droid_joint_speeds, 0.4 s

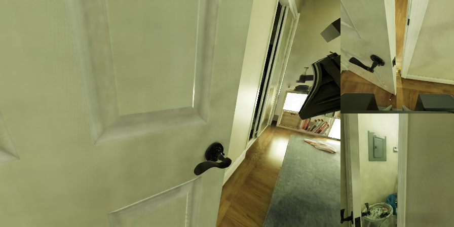R joints 6 73 71 -37 3 2, 350 27 220, 78 2 -63, 4 -100 1, 17. Camera 396 446 315, 62 -72 -31, -75 -66 0

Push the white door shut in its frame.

[0.29, 0.13, -0.22, 0.78, 0.29, 0.09, 1.00]
